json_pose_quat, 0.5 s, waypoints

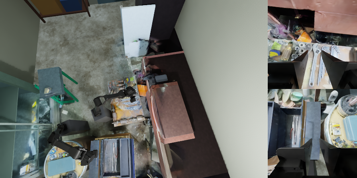R 373 39 287, 38 -16 -91, -33 -94 2, 20. L -29 667 164, 2 56 -83, 100 -9 -4, 36. Camera 292 529 1458, -28 12 -95, 41 91 0
{"right": {"position": [0.373, 0.039, 0.287], "rotation": [0.047, 0.965, -0.160, 0.204], "gripper": 0.020}, "left": {"position": [-0.029, 0.667, 0.164], "rotation": [0.212, -0.707, -0.642, -0.206], "gripper": 0.036}}

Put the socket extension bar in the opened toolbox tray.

{"left": {"position": [-0.124, 0.712, 0.117], "rotation": [0.240, -0.587, -0.749, -0.192]}}
